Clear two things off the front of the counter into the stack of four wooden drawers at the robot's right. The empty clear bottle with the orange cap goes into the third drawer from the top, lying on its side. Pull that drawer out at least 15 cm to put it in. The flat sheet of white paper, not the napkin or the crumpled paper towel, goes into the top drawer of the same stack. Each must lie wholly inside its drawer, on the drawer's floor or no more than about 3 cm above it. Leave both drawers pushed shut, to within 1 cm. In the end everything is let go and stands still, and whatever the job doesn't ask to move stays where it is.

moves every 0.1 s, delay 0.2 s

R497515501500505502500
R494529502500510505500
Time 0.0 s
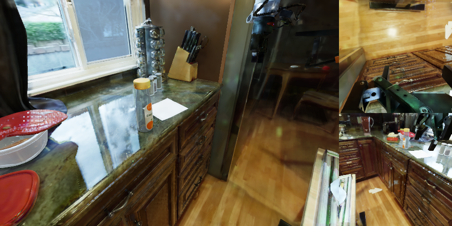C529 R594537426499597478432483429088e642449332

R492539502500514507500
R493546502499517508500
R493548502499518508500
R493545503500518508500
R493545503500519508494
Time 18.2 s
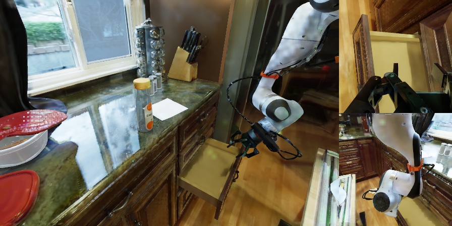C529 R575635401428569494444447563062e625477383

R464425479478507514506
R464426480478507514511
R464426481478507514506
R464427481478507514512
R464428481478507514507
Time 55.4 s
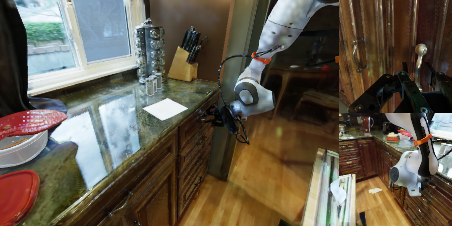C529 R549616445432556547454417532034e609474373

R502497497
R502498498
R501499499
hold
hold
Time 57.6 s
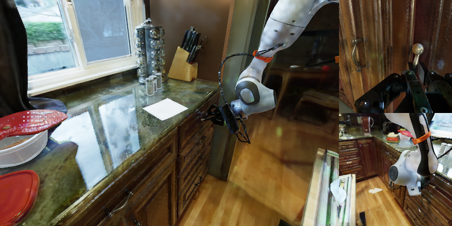C529 R550614445432556547454417532014e609472372

R500501500500500500490
R500501500500500500490
R500501500500500500490
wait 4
R506501496
R512501492499500499490
R524501484498500498490
R537502476498500497490
R537502475498500497490
R545502470497499497490
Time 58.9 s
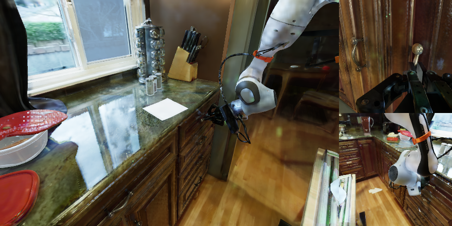C529 R551614444432556547454417532011e610472372

R549502467498498496490
R553502464498498496490
R557502462498498495490
R558502461498498495490
R559502461498498494490
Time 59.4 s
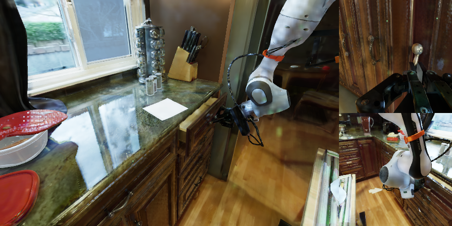C529 R562614436433559546453419535011e614468369

R559502462498498494490
R558503462498498494490
R558503462498498494490
R558503463498498495490
R556503464499498495490
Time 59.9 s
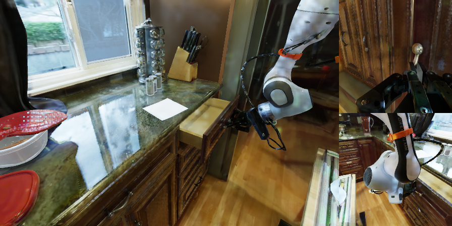C529 R577614426436563544449422538011e620462364

R551503467499499495490
R545503472499499495490
R535503479500499496490
R530503482500498496490
R527503484500498497490
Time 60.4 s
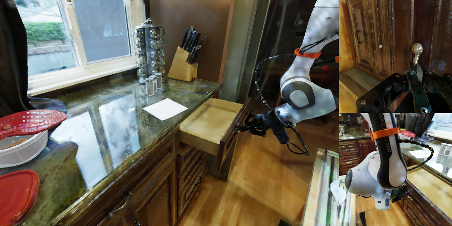C529 R591614416438566542447425540011e625459360

R526503485500498497490
R525503486500498497490
R524503486500498497490
R522503488501498497490
R521503488501498497490
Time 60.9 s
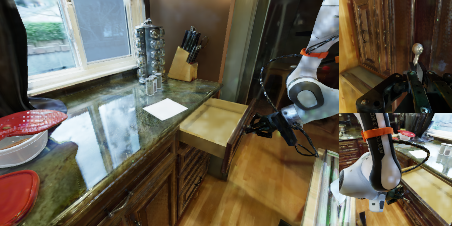C529 R596614412439568541446426540011e628457359

R522503488501498497490
R521503488500498497490
R520504490500498497490
R517504491501498497490
R516504492501498497490
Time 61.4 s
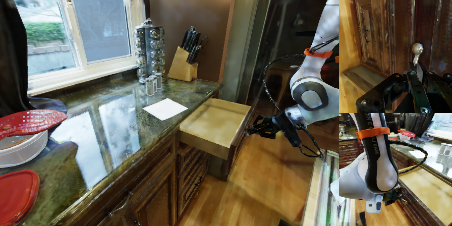C529 R598614411439568541445427541011e629457358

R515504493501498497490
R515504493501498497490
R515504493501498497490
R515504493501498497490
R515504493501498497490
R515504493501498497514
R515504493501498497512
R514504493501498497512
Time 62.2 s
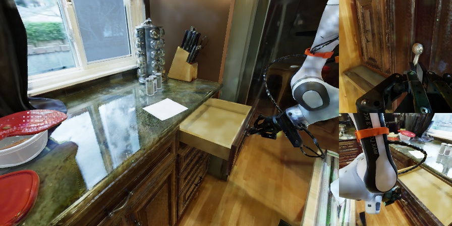C529 R599614411439568541445427541011e629457358

R510502495
R507501496
R506501497
R506501497
R506501497
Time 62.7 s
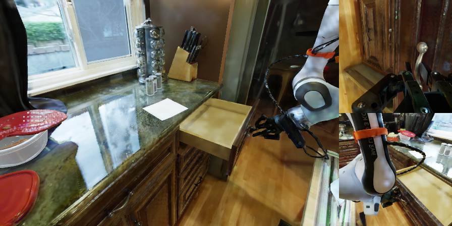C529 R601615410440569540442428538023e630456357

R506501497
R506501497
R506501497
R512491493496501496500
R518481489494501492500
R516459488492495495505
R509438489492489500505
R499421493494485505510
R495411496496483507505
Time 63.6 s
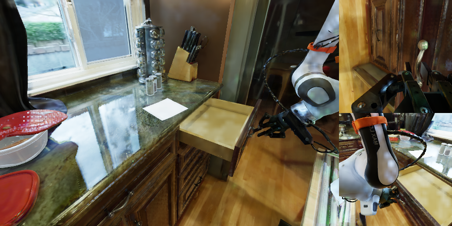C529 R606612407443576532436435540026e633454351

R481417497497482506509
R467425496496481504505e528497422
R454441496496483502510
R449458497496485499506
R446469500496486497505
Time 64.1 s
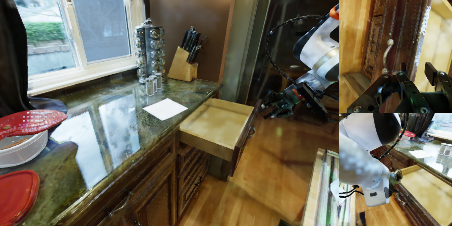C529 R602584408436576512428435524039e644448324

R444475501495485496505
R443477503494485496505
R443477504494485496500
R444479506494485496505
R444481506493485495505
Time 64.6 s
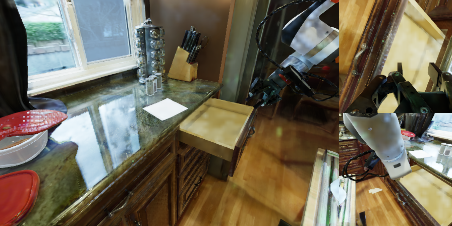C529 R587575409439579501421439510049e644448319

R444482506493485495500
R444483506493485494505
R443483505493485494505
R443483505493485494500
R442485505495485493500
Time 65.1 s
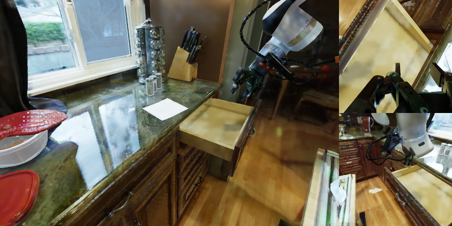C529 R571567412445583489417445495057e640448324

R441488504496485492500
R446492503497487492500
R445497502499487490500
R444502501502487489500
R450503500502489490500
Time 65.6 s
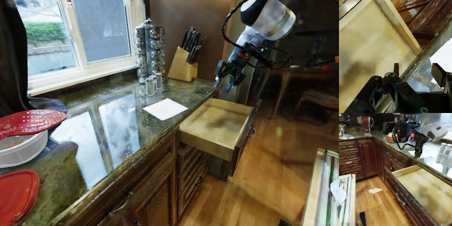C529 R553561415457588481415453477059e633449334

R447504500503489489500
R446505502505489489500
R450505502504491490500
R447505502505490490500
R445506502506489489500
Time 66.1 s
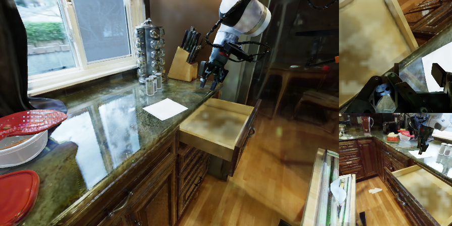C529 R538561417472595483415468459059e625452342

R450506501505491490500
R447506500505491490500
R450506500505491489500
R453505500504491489500
R463504497502494492500
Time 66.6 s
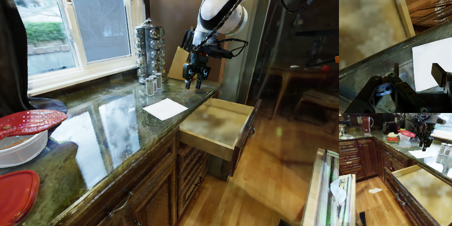C529 R523562420485598492419483444059e617456349

R468505497501496493500
R473504496501497493500
R474504496501497493500
R475503494500497493500
R477503493500498494500
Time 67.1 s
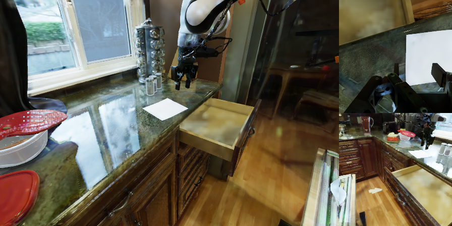C529 R514563422492600497424492436059e610461353

R479504493500499494500
R481504492500499495500
R482504492500499495500
R482504492500499495500
R485503491499500495500
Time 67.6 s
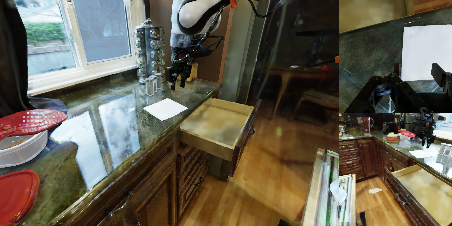C529 R509563423495600500426496432059e606463355

R488503491499501496500
R490503491499502496500
R492503491498502496500
R493503490498502496500
R493503490498502497500
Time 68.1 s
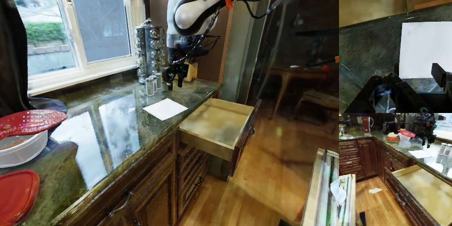C529 R507563423497600501428498431059e604465356

R493503491499502498500
R495502494
R498501498
hold
R502499502
